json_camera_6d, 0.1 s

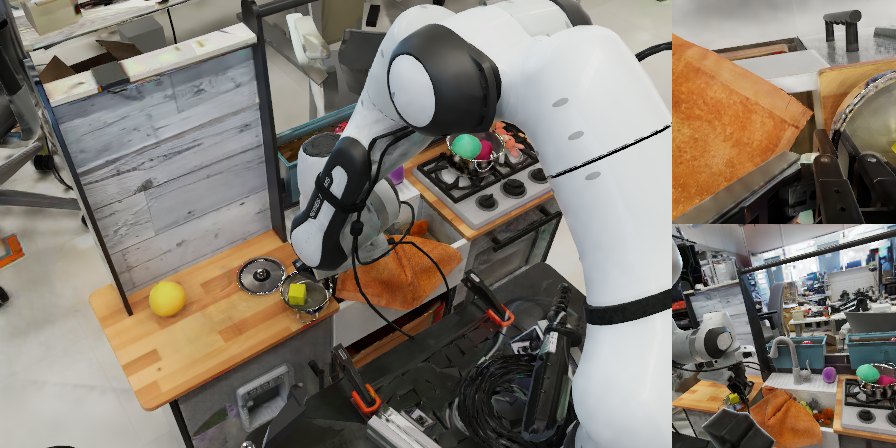R -14 112 1220, 2 68 73, -91 32 -27, 9. Camera 992, 0 -69 -72
{"arm": {"position": [-0.014, 0.112, 1.220], "rotation": [0.420, 0.658, -0.626, -0.908, 0.318, -0.274], "gripper": 0.009}}

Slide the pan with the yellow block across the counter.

{"arm": {"position": [-0.018, 0.112, 1.226], "rotation": [0.435, 0.651, -0.622, -0.900, 0.317, -0.299], "gripper": 0.000}}
